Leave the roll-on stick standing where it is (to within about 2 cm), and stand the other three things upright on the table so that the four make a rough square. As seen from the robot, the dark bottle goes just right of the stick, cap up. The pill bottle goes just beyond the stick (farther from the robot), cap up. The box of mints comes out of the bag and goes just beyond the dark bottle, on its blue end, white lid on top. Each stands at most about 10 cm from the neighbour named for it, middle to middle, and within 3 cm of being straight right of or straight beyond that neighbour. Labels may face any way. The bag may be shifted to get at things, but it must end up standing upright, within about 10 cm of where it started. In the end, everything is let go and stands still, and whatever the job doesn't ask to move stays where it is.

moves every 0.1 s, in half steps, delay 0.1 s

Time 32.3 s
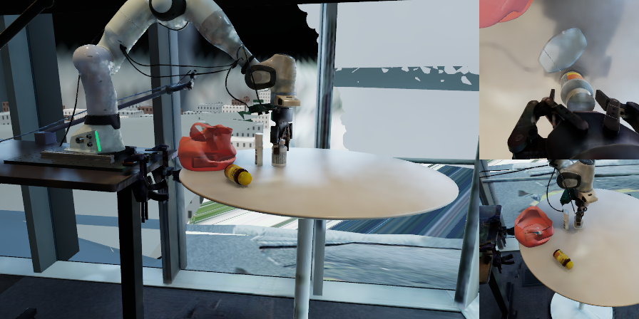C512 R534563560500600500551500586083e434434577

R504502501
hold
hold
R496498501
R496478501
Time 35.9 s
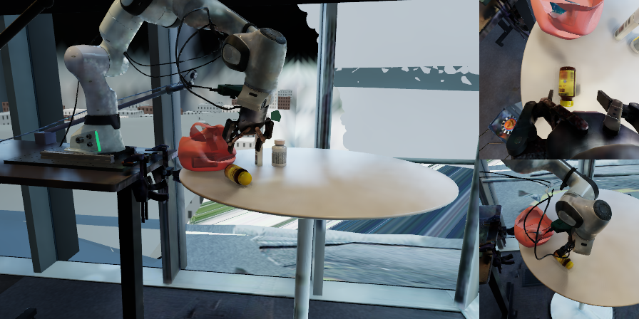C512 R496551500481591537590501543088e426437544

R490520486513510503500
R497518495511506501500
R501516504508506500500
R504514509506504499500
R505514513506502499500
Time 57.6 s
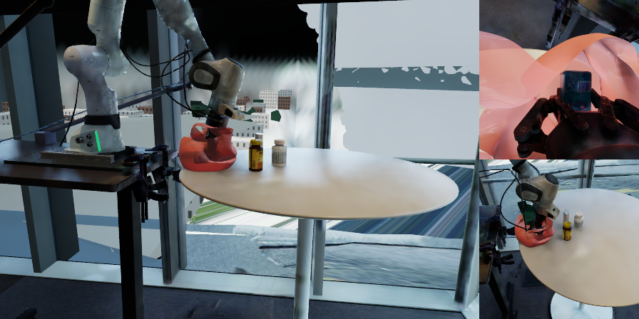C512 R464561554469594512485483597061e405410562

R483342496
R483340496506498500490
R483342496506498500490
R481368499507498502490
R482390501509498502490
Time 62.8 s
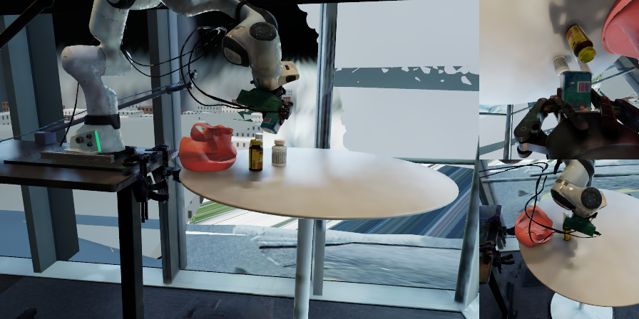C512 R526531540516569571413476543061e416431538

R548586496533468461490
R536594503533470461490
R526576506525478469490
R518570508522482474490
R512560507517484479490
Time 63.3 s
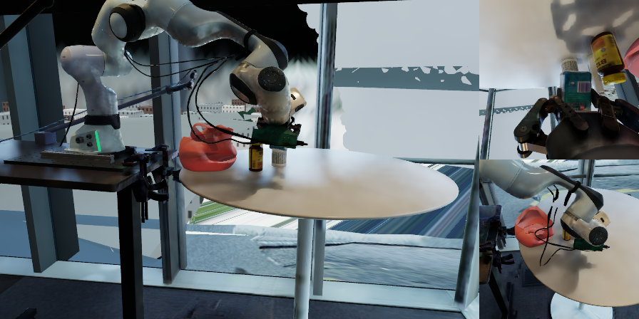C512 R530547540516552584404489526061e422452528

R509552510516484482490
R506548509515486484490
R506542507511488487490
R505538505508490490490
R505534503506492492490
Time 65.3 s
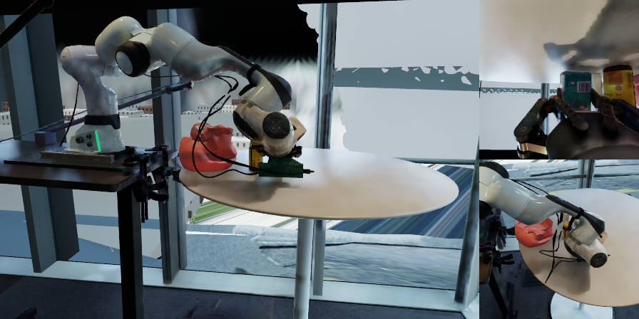C512 R531560542514541590401499516061e426473526

hold
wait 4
R498504500
R498508500
R498512500
R499516502
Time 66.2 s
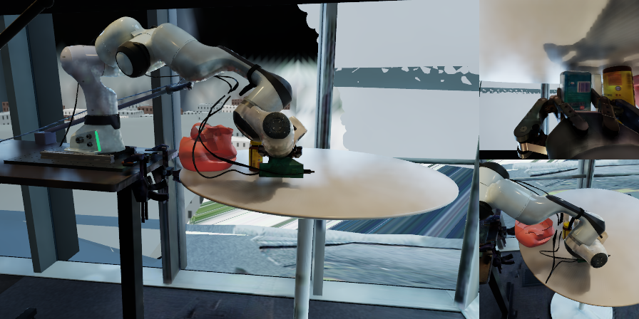C512 R530560541514541590401499516061e426474526

R500514502500500500519
R502510501500500500519
R504506501500500498519
R504504499500500498511
R504506499
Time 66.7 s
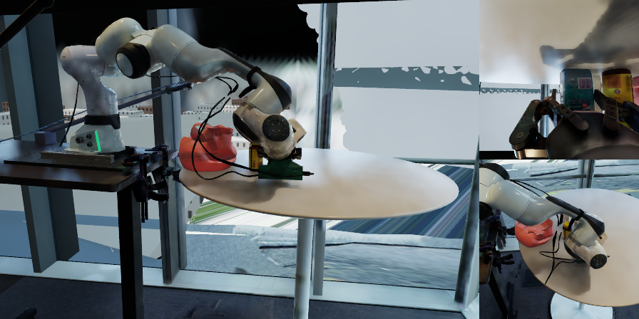C512 R530562541514541590401499516079e426475526

R502506501
R502506501
R502504501
hold
hold
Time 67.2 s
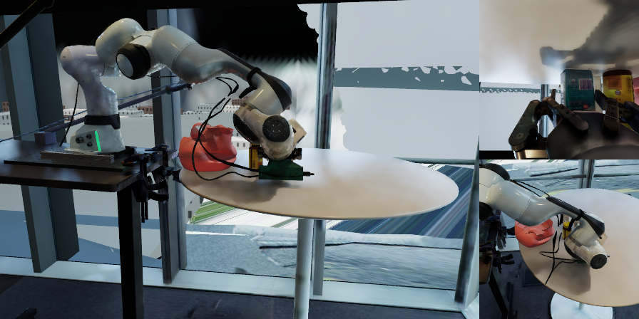C512 R530562542514541590401499515079e426475526

hold
hold
R498490482
R493480465
R489460441
R484446421
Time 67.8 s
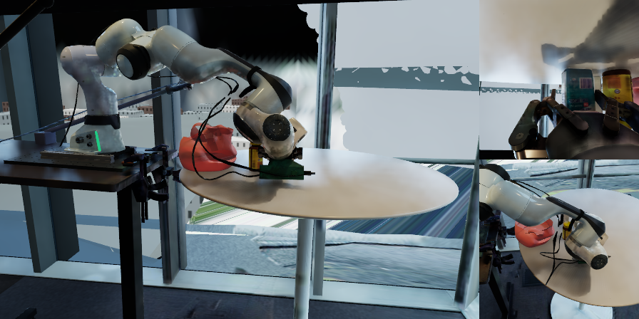C512 R530560539514541590401500515079e426475526

R488418435500502502506
R491398457501502504506
R495400481501502506507
R496406499502502508500
R495432505502502508500
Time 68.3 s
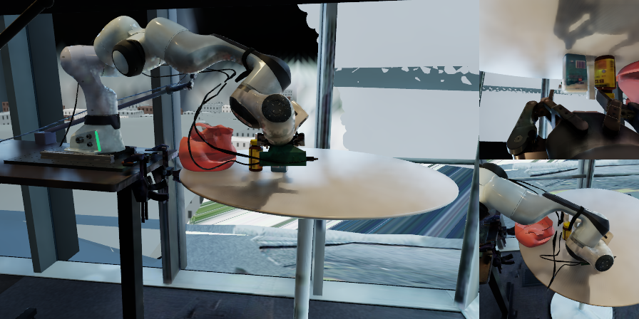C512 R530546529514542590401502515088e424473524

R490460509504502507500
R486480510504502507500
R486490510504502507500
R486490510504502507500
R487488507504504507500
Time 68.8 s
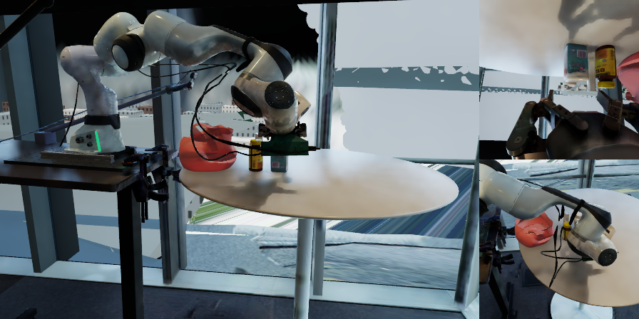C512 R530542529514542590401502514088e424469524

R489488507503502505500
R491490506
R496494507
R498500507
R501504506
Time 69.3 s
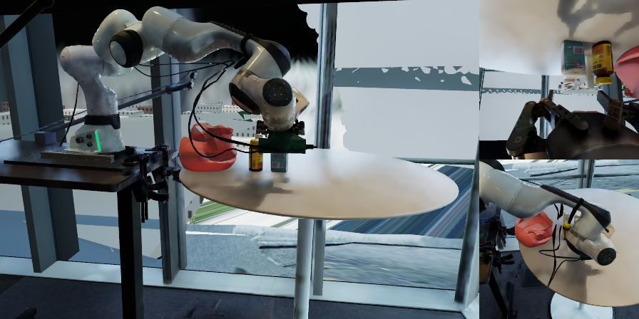C512 R528540530513541590401499515088e423467524

R505506503
R506504500
R506502499
R505500497
R503500497
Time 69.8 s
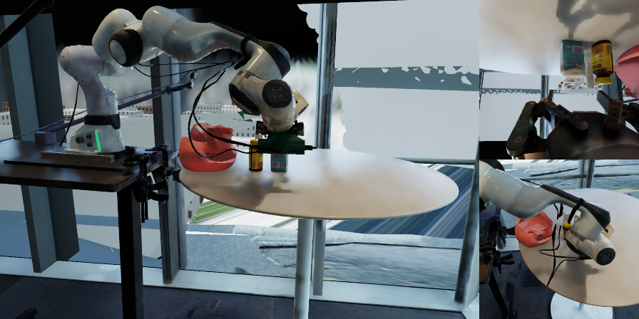C512 R528541530513541590401499515088e423466523

hold
hold
hold
hold
hold
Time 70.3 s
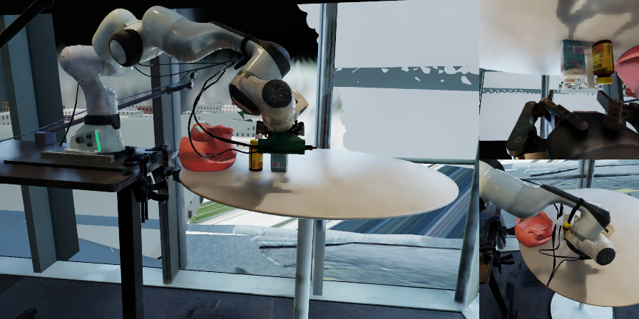C512 R528541530513541590401499515088e423466523

hold
hold
hold
hold
hold
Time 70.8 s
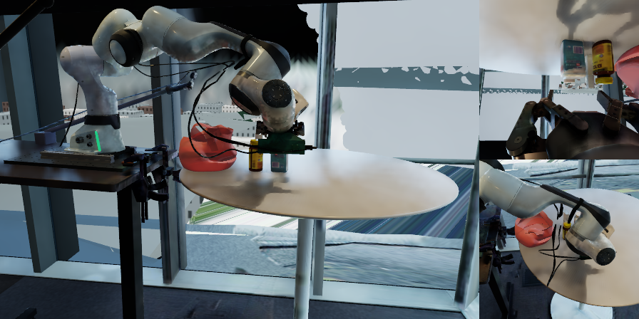C512 R528541530513541590401499515088e423466523

hold
hold
hold
hold
hold
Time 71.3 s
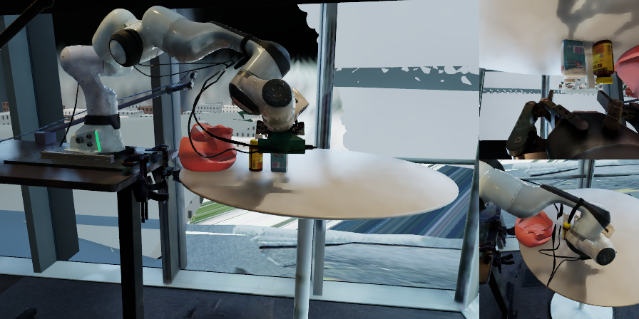C512 R529540530514541590401499515088e423466523

done
